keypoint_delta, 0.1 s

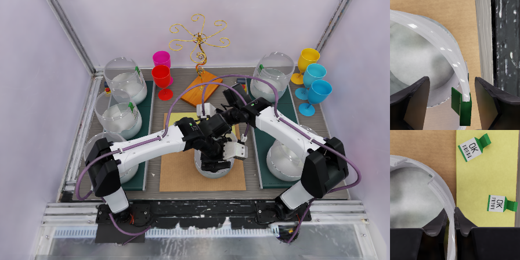R 47 793 447, -70 71 9, -1 -14 99, 7. L 57 807 318, 50 86 -9, -13 -3 -99, 54. Camera 955, -2 87 49, 100 2 0

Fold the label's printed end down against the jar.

R499497501500499508500501493 L500498500502499501502498501
